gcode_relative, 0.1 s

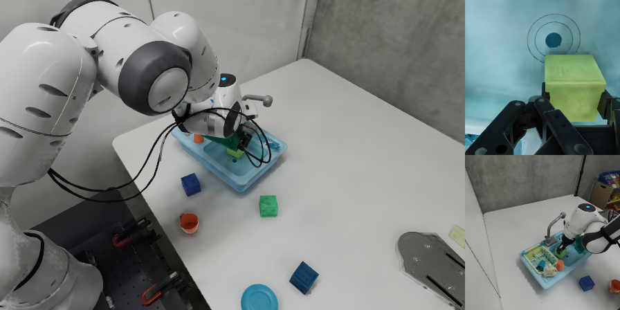R 643 199 80, 21 8 -97, -35 94 1, 51. Camera 191 -363 828, 41 53 -75, 79 -61 0

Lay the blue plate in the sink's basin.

G91 G1 X-0.3 Y0.3 Z-0.1 A-0.2 B0.1 C-0.2 S10.5
